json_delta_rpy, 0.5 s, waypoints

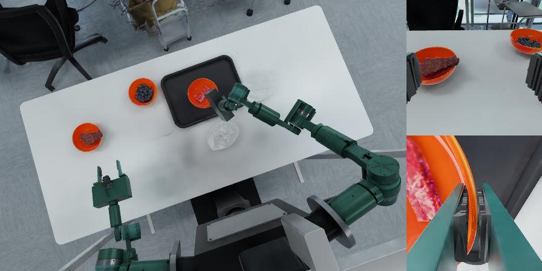R 505 -72 119, 31 12 -94, -89 -31 -34, 7. L 362 469 218, 93 -1 -36, -1 -100 0, 80. Camera 247 59 1296, 10 -3 -99, -32 -95 0

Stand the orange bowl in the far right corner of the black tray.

{"right": {"position": {"x": 93.8, "y": -116.1, "z": -32.0}, "rotation": {"roll": -1.0, "pitch": 0.8, "yaw": -12.5}, "grip": 0.00}, "left": {"position": {"x": 0.1, "y": 0.4, "z": 0.4}, "rotation": {"roll": 0.0, "pitch": -0.1, "yaw": 0.0}}}
